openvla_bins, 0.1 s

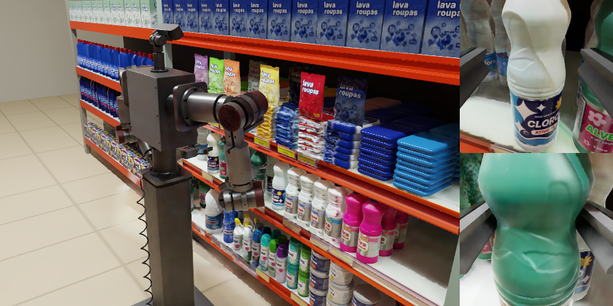R 137 57 1944, 44 -21 87, 89 16 -42, 62. L -131 -34 2197, 59 -20 79, 81 20 -55, 72. Camera 892, 0 -94 -34

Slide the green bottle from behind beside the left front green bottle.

126 126 132 128 128 128 69 128 128 128 128 128 128 226
